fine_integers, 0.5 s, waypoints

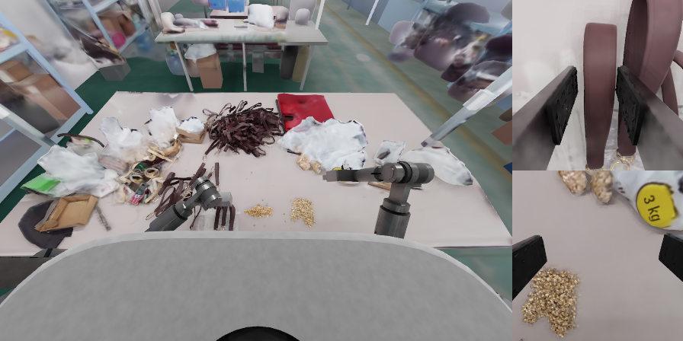R 481 -376 202, 50 1 -86, 1 -100 -1, 94. L 403 192 29, 13 0 -99, -2 -100 0, 30. Base. Head 0 55. Camera 64 3 846, 58 -1 -82, 1 -100 1
48118,-37640,20238,-30251,-54,-8138,9357,40296,19151,2947,-31333,302,-2114,3010,0,0,0,2,9590

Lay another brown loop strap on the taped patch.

48101,-37639,20231,-30252,-46,-8130,9356,40292,19626,5888,-31271,272,-2115,2979,-1,0,-6,1,9585
